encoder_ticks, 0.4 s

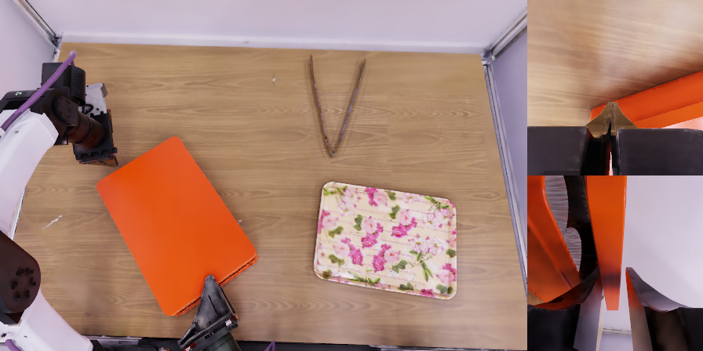R joints 90 121 43 70 56 -83, 158 100 88, 83 56 -8, 6 6 100, 25. L joints 5 122 98 -56 -1 -8, 411 338 55, 18 1 -98, 22 -98 3, 0. Camera 171 3 752, 29 1 -96, 3 -100 0
3068,3429,2539,2839,2684,1099,25,2101,3432,3160,1406,2042,1961,0

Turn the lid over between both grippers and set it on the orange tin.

3071,3426,2533,2847,2677,1100,24,2079,3379,3093,1418,2017,1946,0
